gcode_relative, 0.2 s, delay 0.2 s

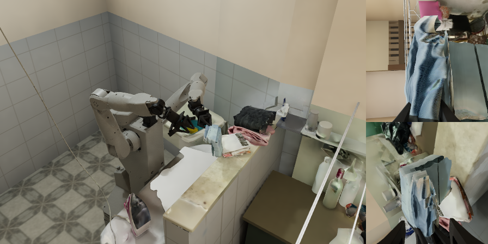R 556 -214 591, 69 37 -62, -64 -8 -76, 41. L 599 -82 546, 82 -56 -9, -7 6 -100, 24. Base. Camera 1289 -1367 1572, -46 68 -56, 83 56 0

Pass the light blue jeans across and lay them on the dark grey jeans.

T1 G91 G1 X-4.9 Y-0.4 Z-0.3 A4.0 B-0.6 C-4.4 S42.3
T2 G91 G1 X4.9 Y23.4 Z9.2 A-0.2 B0.2 C-1.1 S0.0
